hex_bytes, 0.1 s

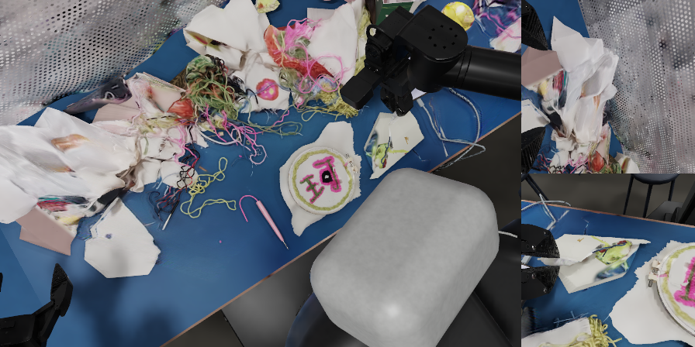R 305 1032 322, 28 92 -27, -66 39 64, 9. L -404 858 -15, -16 57 80, 99 4 16, 92. Camera 1106, 0 99 17, 100 0 0

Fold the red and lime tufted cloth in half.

80B85D87081C8027FAFFF800800800800800800000
